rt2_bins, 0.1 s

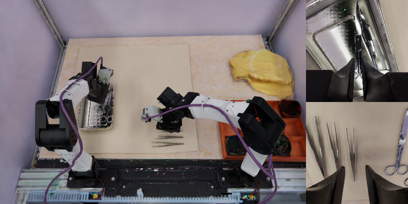R 212 -13 48, 3 39 -92, 100 -1 3, 35. L 343 300 47, 37 -12 -92, -34 -94 -2, 9. Camera -162 27 960, 48 3 -88, 1 -100 -3

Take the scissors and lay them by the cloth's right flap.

0 133 129 133 142 133 111 152 132 117 138 109 116 136 255
